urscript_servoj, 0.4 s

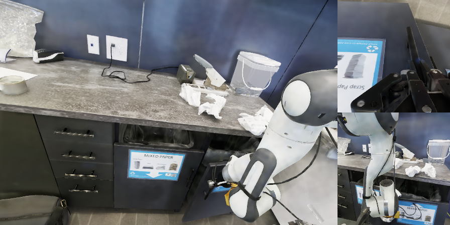R joints -10 81 -8 -104 -27 208 10, 518 -94 -301, 33 3 -94, -10 99 -1, 13. Camera 121 341 391, 81 -25 -53, -18 -97 18
servoj([-0.1763, 1.4160, -0.1382, -1.8173, -0.4746, 3.6325, 0.1775])
rq_move(217)

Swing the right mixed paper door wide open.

servoj([-0.2011, 1.3980, -0.1455, -1.8729, -0.5300, 3.6324, 0.1578])
rq_move(255)
